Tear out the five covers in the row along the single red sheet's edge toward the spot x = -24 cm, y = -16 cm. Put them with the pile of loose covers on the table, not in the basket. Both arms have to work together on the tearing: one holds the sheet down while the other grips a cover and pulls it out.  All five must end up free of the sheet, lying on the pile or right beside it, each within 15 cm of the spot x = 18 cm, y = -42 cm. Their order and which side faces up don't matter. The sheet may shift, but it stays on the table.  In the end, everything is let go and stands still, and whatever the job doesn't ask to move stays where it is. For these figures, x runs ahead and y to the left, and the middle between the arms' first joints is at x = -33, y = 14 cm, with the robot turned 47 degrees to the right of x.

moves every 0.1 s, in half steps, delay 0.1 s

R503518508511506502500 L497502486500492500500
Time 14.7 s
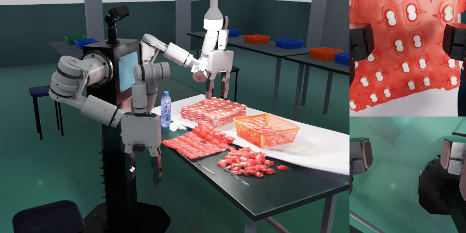C520 R469691591503600499406503534101e463646639 L562664792493600501413495451102e544622827

R503538514521514505500 L492508467500482500500
R507560525535522509500 L486512450500474500500e503492501
R509576531546528511500e497508444 L484514436500466500500e504488505
R509584537553532511500e493512428 L484516431502460499500
R508590535555536512500 L480518420500456500500
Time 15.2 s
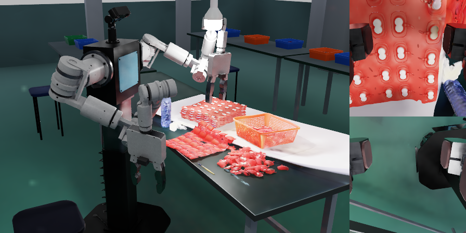C520 R473704597500596527413486547101e463645632 L560667782494600501427496431102e545621825

R510580541555540512500 L478518414500456500500e499502462
R508566542553542511500 L478516414499456498500e500498464
R508548542548546510500 L480516420501456497500
R507536542548550509500 L479518416500456500500
R508522540543552508500e470526458 L478518414500456500500
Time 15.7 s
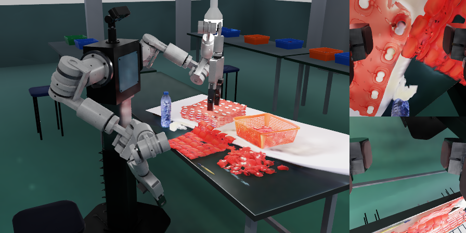C520 R477722610514570570440450562101e460648614 L555671759497600499466498406102e544622811

R505512538542554511500 L478516414500456500500
R505506538540554511500 L476518415500456500500
R506502540539554509500 L477518417500454500500
R507502542539554509500 L477526419500456500500
R505504543540554511500e493510498 L476534421502456499500
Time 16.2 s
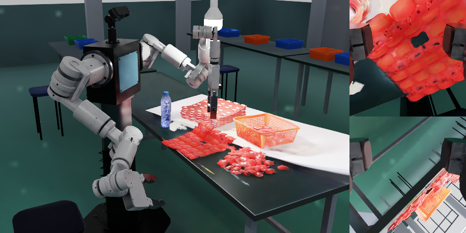C520 R481724620546545576476423560101e454654610 L551675738499600498509498400102e540626796

R507502542541554509500e496504495 L474556433502456499500
R511498543543556508500 L472574440500456500500
R509502543542554511500 L476580456500462500500
R507504544542552511500 L478576468500470500500
R506502540539548507500e489510487 L481560477500478500500
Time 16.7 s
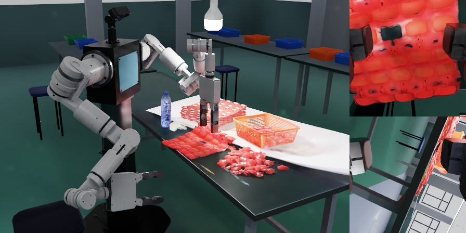C520 R484724630575526561504406535101e452657611 L546690725501600498543498410102e534633788

R505502537536542506500e489508476 L486544484501484502500e492518503
R508498523527532505500 L490524491501492502500e502502506
R503500516518524504500 L497508497
R498500507510512503500e491504482
R496502501e496498478
